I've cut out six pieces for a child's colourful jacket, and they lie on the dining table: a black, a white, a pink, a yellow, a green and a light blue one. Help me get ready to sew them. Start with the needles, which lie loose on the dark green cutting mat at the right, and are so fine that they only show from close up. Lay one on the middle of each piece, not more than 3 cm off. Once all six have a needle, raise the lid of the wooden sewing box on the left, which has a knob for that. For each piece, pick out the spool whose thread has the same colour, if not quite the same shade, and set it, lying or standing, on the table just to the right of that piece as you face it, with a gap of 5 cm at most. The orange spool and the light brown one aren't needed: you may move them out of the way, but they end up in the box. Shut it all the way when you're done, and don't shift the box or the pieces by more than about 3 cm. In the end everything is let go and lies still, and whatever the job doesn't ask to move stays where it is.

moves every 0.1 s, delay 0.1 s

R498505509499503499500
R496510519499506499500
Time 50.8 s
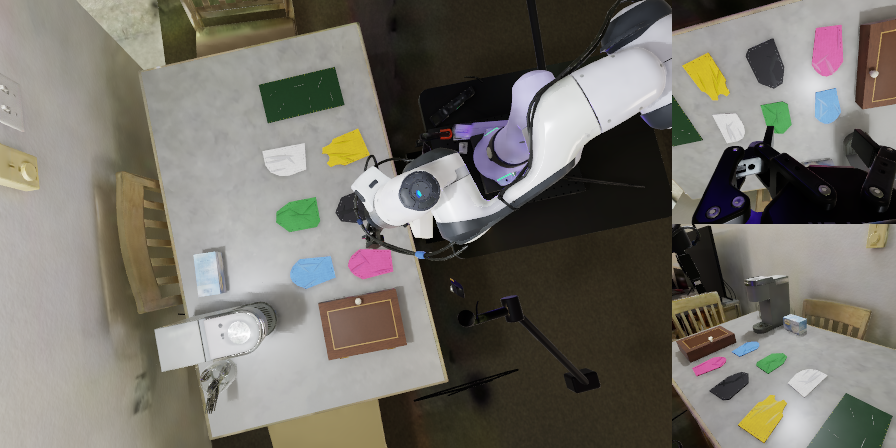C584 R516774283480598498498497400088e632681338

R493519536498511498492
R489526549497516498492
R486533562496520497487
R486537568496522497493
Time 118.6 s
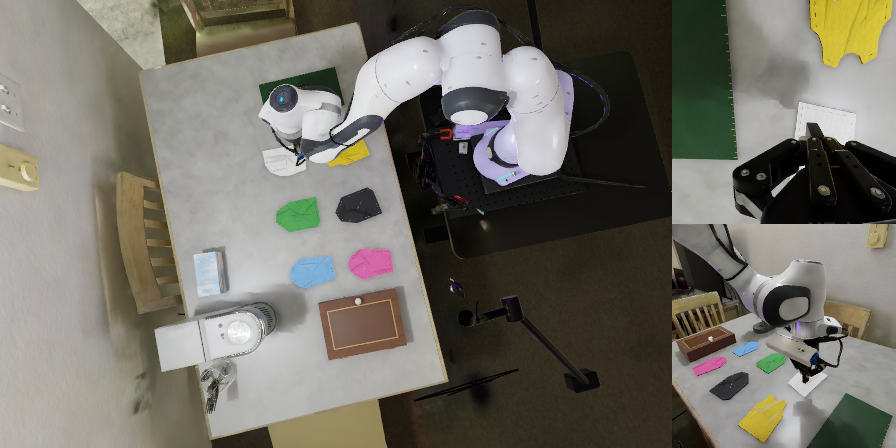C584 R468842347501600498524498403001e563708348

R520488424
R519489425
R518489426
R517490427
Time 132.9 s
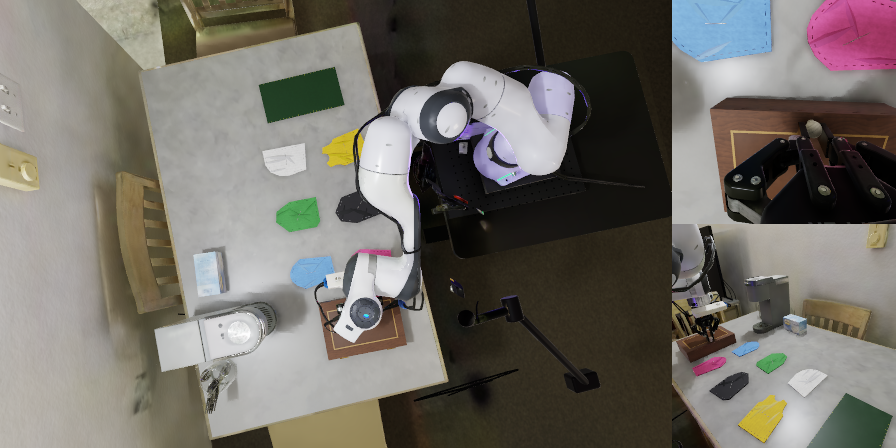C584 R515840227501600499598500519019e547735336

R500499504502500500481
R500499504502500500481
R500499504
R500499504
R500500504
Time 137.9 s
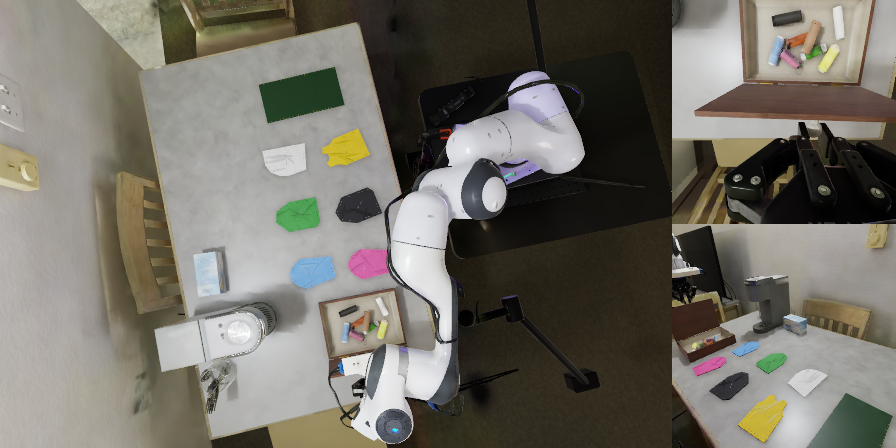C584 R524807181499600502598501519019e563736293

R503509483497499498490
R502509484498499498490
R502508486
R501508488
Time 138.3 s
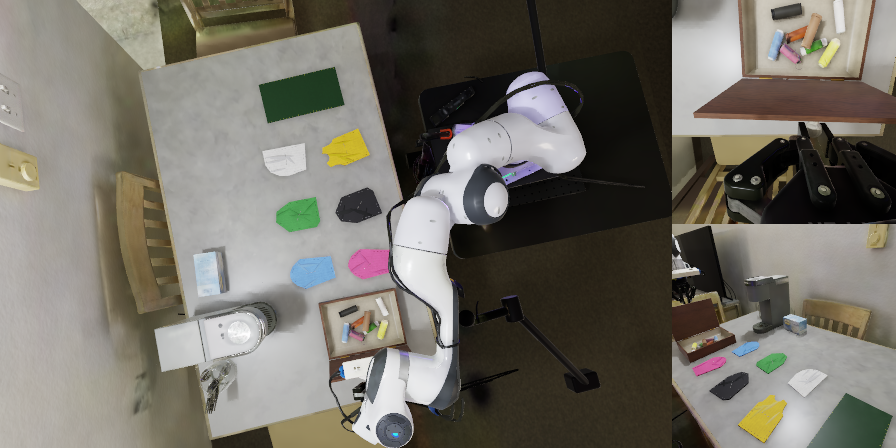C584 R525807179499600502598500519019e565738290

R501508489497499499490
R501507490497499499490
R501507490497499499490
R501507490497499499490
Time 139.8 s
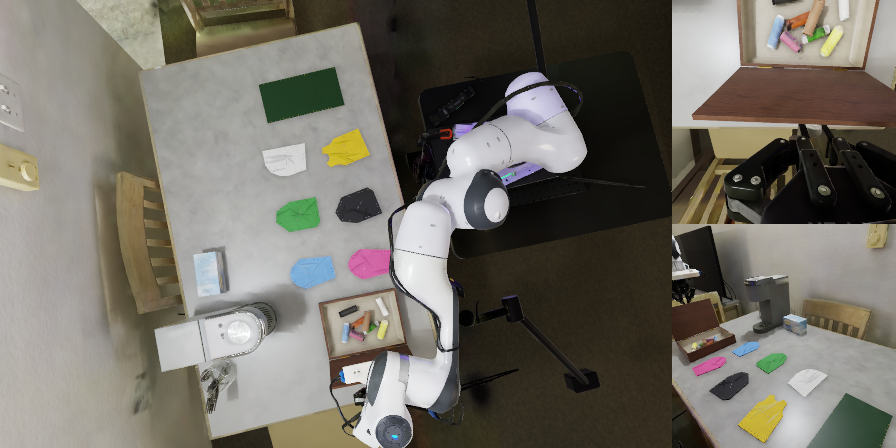C584 R526808175500600499598500520019e566740288

R499500500501501500525
R499500501501501500525
R499497501501500500517
R499494500501500501508
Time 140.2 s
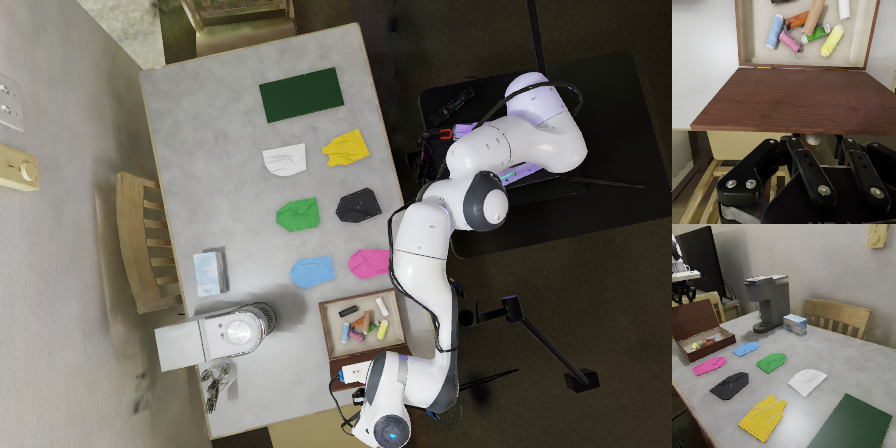C584 R526810175501600499598499520040e566741288

R499492500
R500492500
R500494502
R500495504
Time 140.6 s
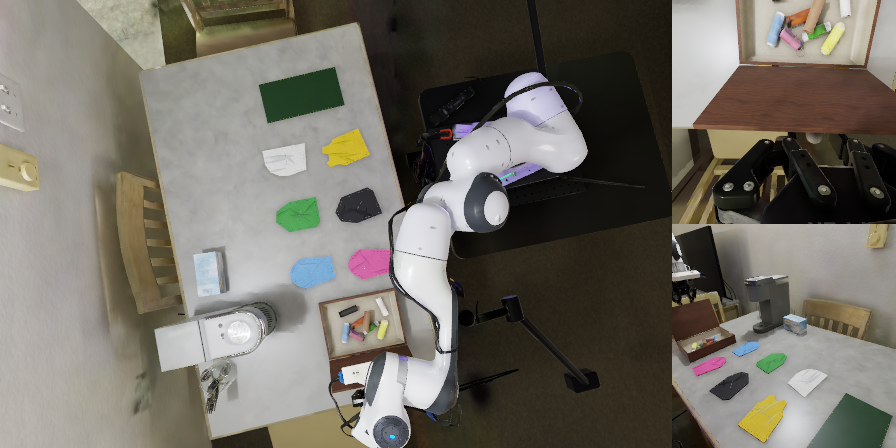C584 R526810174501600499598499520044e566741287

R499496504
R499497504
R499498503
R499488502
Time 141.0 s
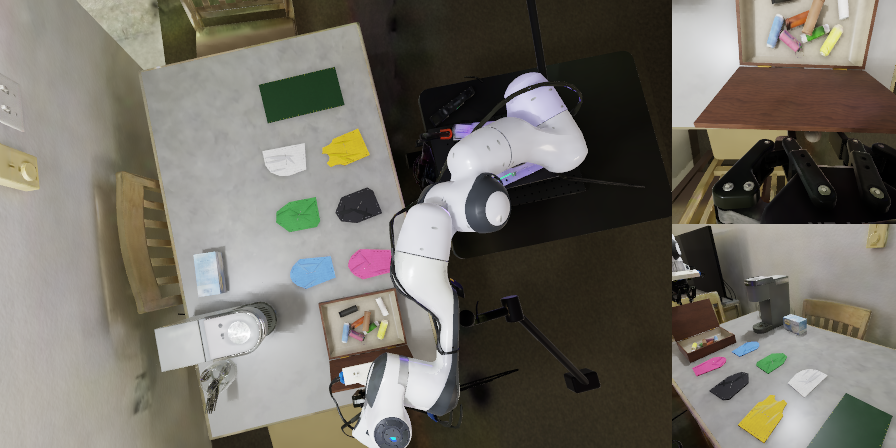C584 R526809174501600500598499520044e567741287

R500479500
R498464504
R497453507
R490461526498497497500
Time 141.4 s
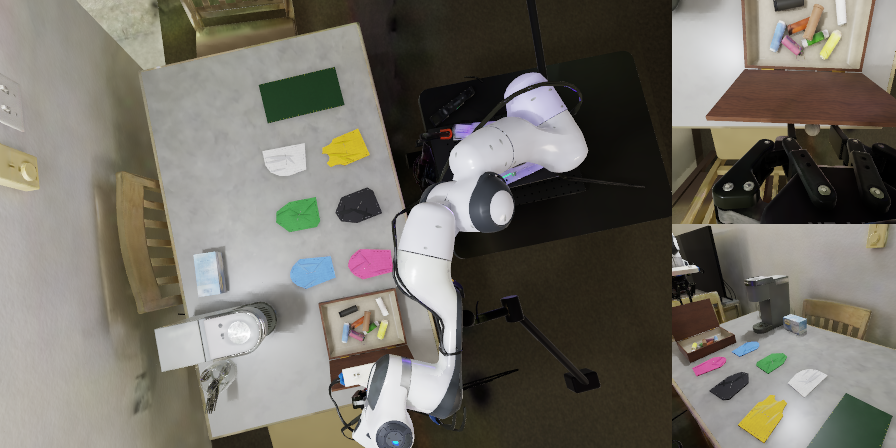C584 R525801176499600501598501519044e567737288

R483474544497494495500
R476492560497493494500
R474505571497492494500
R477518569495491495509
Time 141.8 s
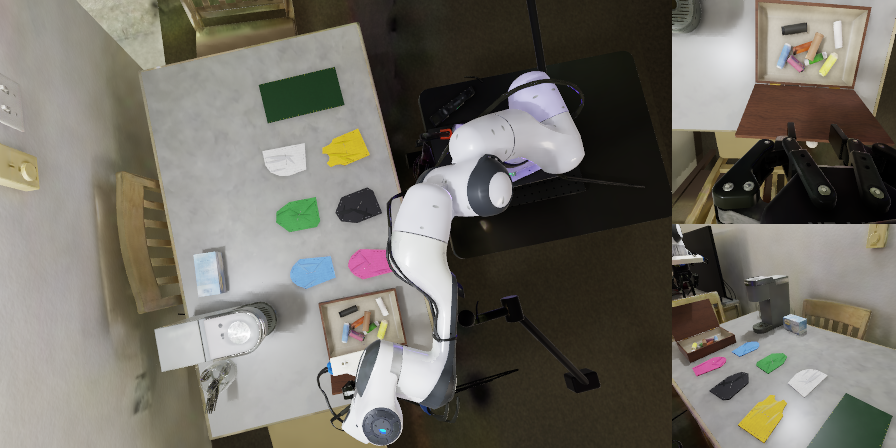C584 R518793187502600501597498523044e563732297

R483525564494490495509
R489535556494490496521
R492541550493490496514
R495547541492490496527
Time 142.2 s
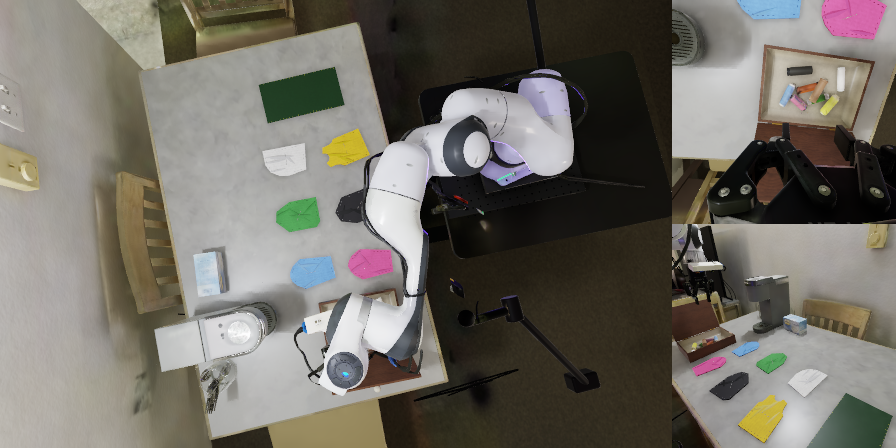C584 R508802208507600500595493531060e553730317

R496551535491490496518
R498557524491492498518
R500563515492495499511
R505561501493496500500
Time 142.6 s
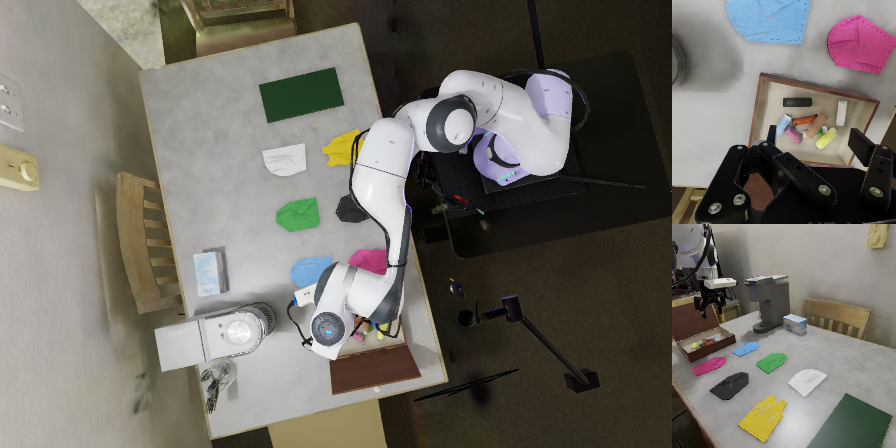C584 R504818223512599499592489538084e548734330

R509556491493497501500
R510542484493498501500
R508530483494499502500
R505514483494500502500
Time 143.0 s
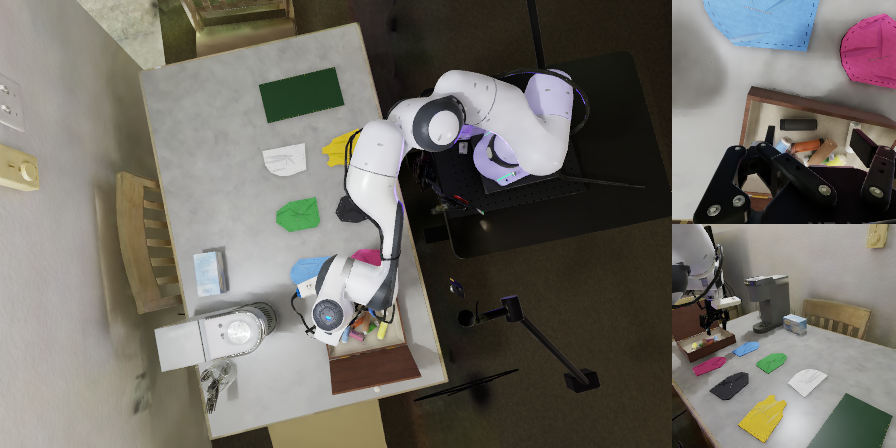C584 R506837226513599498591489540085e546741333

R502503483494500502500
R501496483495500502500
R501494484495501502500
R501494484495501502500
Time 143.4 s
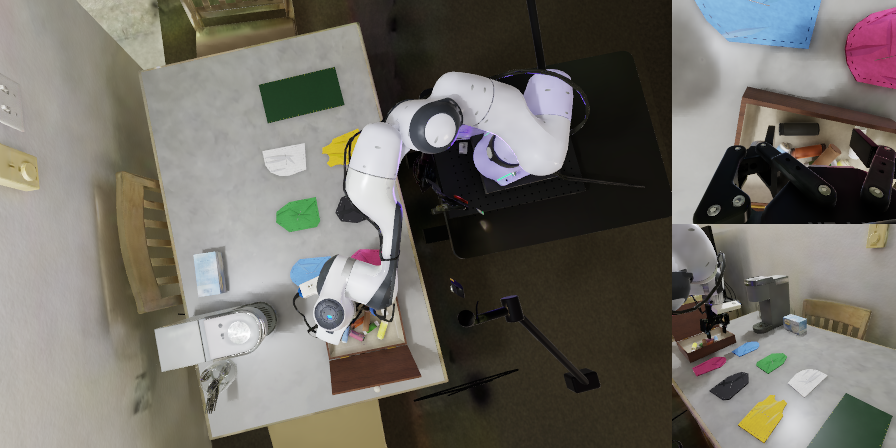C584 R507841226514599498591488541085e545743332

R500494484495501502500
R501495486496501502500
R502496490497501501500
R503497494
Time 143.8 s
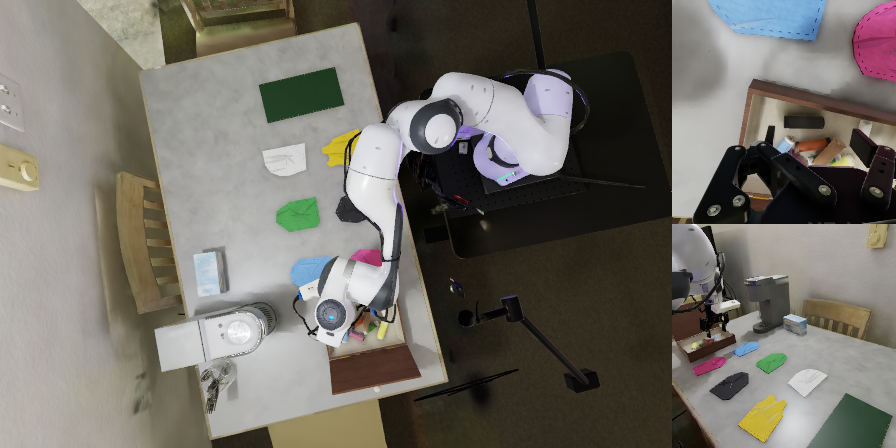C584 R506839222512599495591492541085e545743332

R502499498
hold
R501501501
R500501502
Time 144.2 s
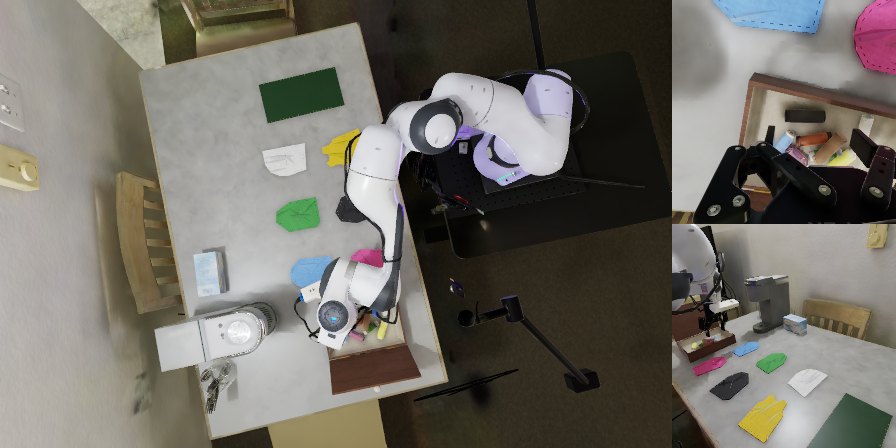C584 R507839221511599494591492541085e545743332

hold
R500499502
hold
hold
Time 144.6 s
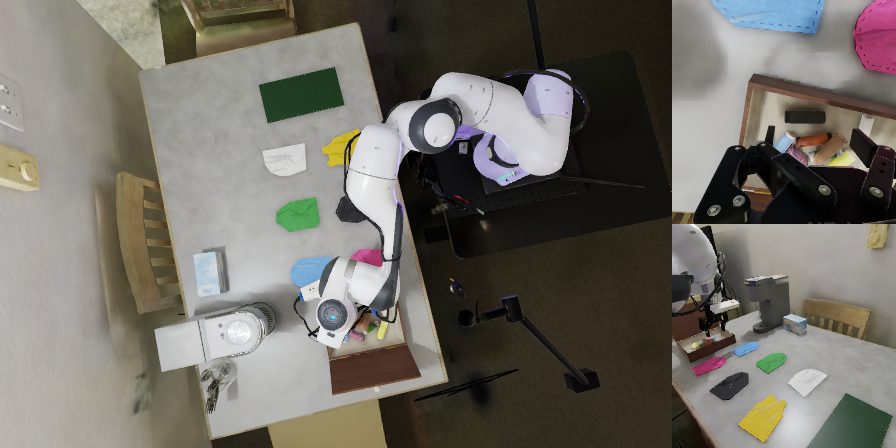C584 R507839221512599493591492540085e545744332

hold
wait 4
R500507500
R501513499500502500500
R501521498
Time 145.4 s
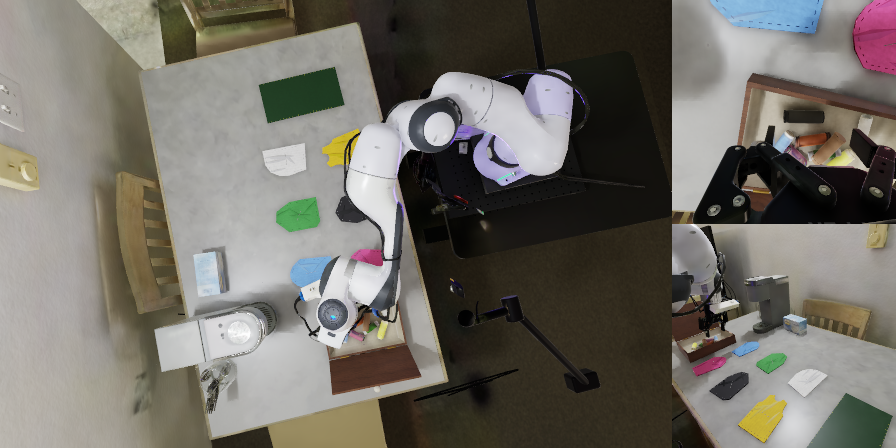C584 R507839221512599493591492541085e545744333

R502527498
R502529498
R502529497
R501525497
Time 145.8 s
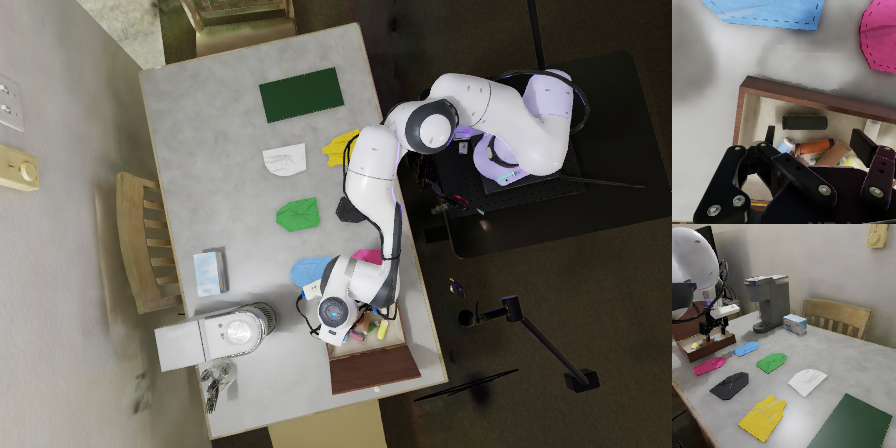C584 R508845221512599492591492540085e544747333

R500522496
R499518496
R498516496
R497513496
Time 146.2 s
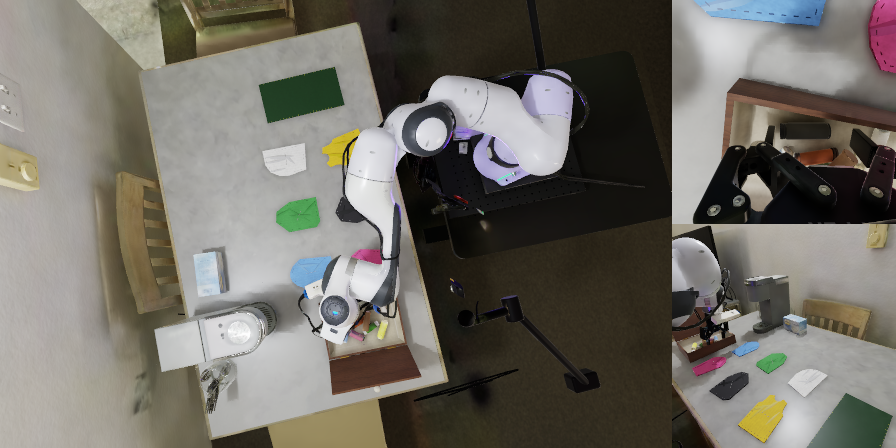C584 R509851221513599492591491540085e544750333

R497510496
R496508496
R496506497
R495506497502501502489
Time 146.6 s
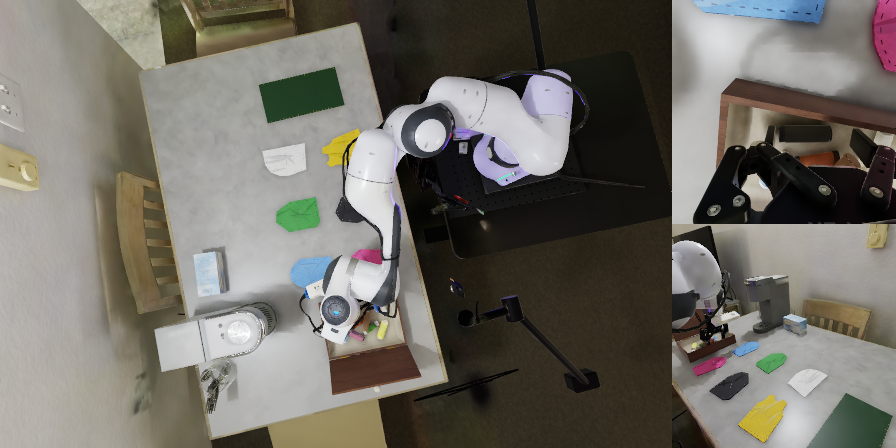C584 R510852221513599492591491540085e544751332

R495505497502501502489
R495505497502501502481
R496504497502501501489
R496502498501501501460
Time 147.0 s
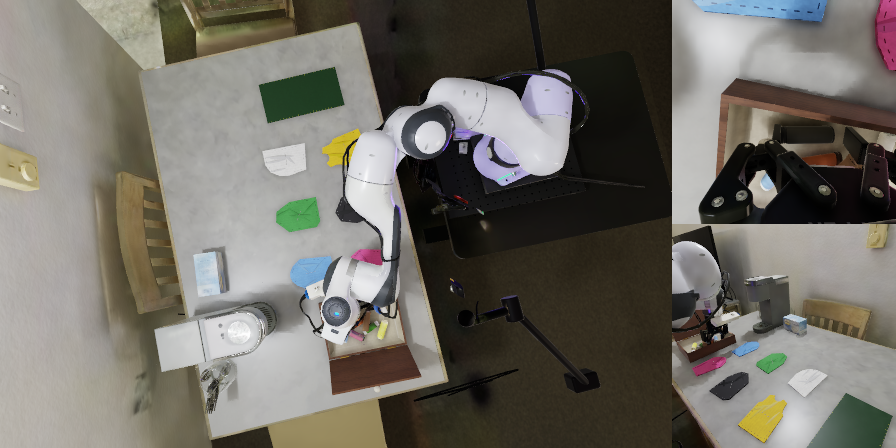C584 R509853221512599492592492539069e544751331

R497500499501500501460
R498499501501500500460
R499500502501500500460
R500499503501500500460
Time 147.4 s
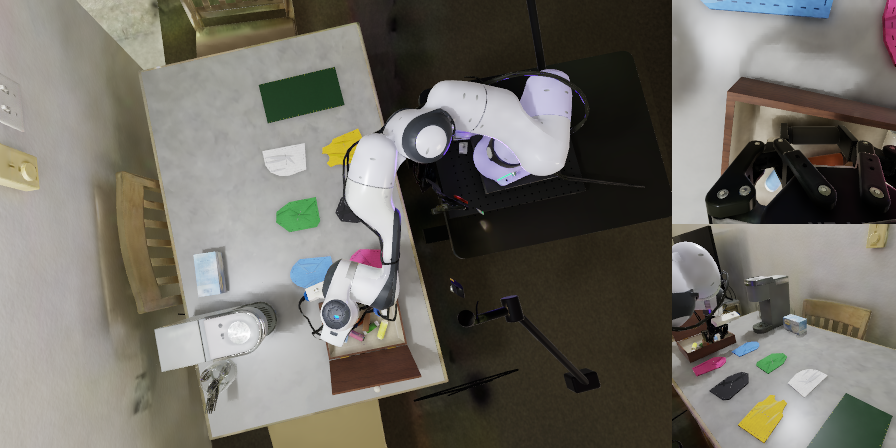C584 R508854220511599493592492539059e544751330

R501499503501500500460
R501499503
R501499503
R501499503
R501499503
R501499503
R502499502
R502499502
